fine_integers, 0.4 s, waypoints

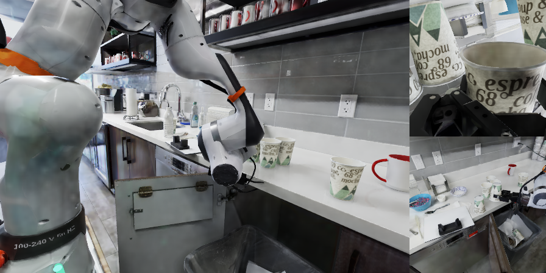R 626 110 104, 77 63 3, -62 76 20, 75. Camera 4 -441 297, 63 75 -21, 77 -64 3
62581,10980,10358,-3780,15421,6990,7523

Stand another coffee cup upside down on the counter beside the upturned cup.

64269,13929,5991,-5229,14719,5365,7531
